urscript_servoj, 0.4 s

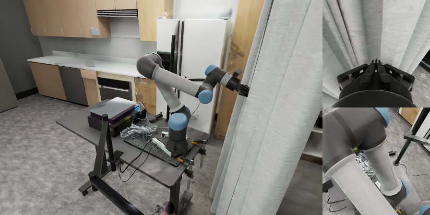R joints -319 -121 140 -176 -108 8, -267 -308 421, -86 -34 -37, -37 93 0, 1. Camera -732 590 785, 76 -48 -44, -54 -84 0
servoj([-5.5666, -2.1169, 2.4521, -3.0721, -1.8881, 0.1310])
rq_move(251)

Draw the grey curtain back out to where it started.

servoj([-5.6782, -2.1206, 2.4537, -3.0872, -1.7867, 0.0862])
rq_move(254)
